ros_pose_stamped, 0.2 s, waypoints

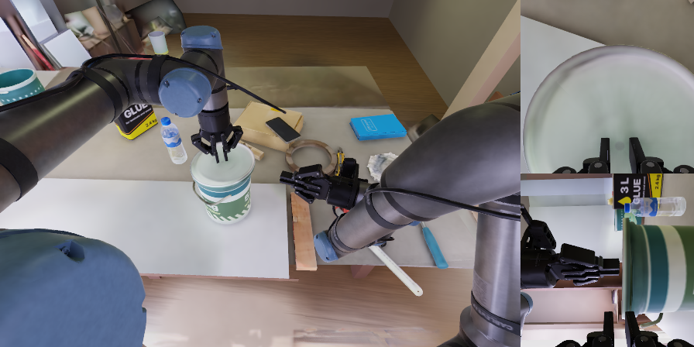R 426 -54 252, 33 94 1, 0 1 -100, 13. L 502 120 254, 0 0 -100, 31 -95 0, 20. Camera -1 3 746, 67 1 -75, 0 -100 -1
right_pose: {position: {x: 0.4258, y: -0.0543, z: 0.2518}, orientation: {x: -0.694, y: 0.121, z: -0.117, w: 0.700}}
right_gripper: {position: 0.0131}
left_pose: {position: {x: 0.5018, y: 0.1204, z: 0.2545}, orientation: {x: 0.988, y: 0.154, z: 0.000, w: 0.001}}
left_gripper: {position: 0.0198}

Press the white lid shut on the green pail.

right_pose: {position: {x: 0.3999, y: -0.0775, z: 0.2590}, orientation: {x: -0.692, y: 0.145, z: -0.144, w: 0.692}}
right_gripper: {position: 0.0135}
left_pose: {position: {x: 0.5019, y: 0.1204, z: 0.2453}, orientation: {x: 0.988, y: 0.155, z: -0.001, w: 0.001}}
left_gripper: {position: 0.0195}
